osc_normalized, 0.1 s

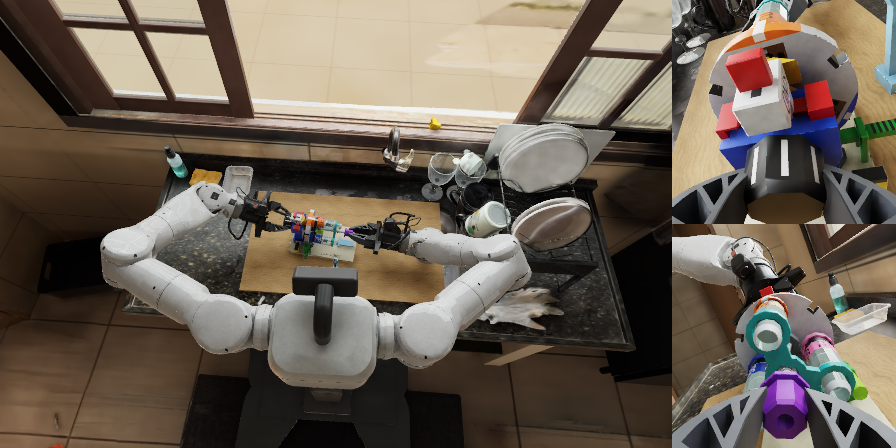R 373 -58 109, 13 99 2, 92 -11 -39, 22. L 400 149 116, 2 -86 -51, -96 13 -26, 40. Camera -178 -25 1209, 47 2 -88, 6 -100 1

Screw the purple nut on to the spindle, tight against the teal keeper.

[0.000, 0.011, 0.000, 0.000, 0.000, 0.000, 1.00, -0.006, -0.012, 0.000, -0.001, 0.000, -0.008, 1.00]
